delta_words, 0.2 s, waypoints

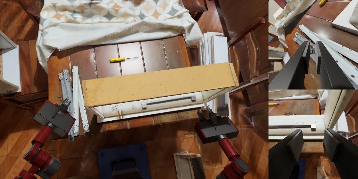R 392 871 129, -15 59 79, 98 0 18, 38. L -251 898 169, 20 62 76, 77 38 -51, 10. Camera 984, 7 96 26, 100 -7 0

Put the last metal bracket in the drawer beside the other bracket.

R right 0 tipaway 0 close 1 L right 44 up 9 near 51 tipaway 7 cw 8 tipleft 9 close 10
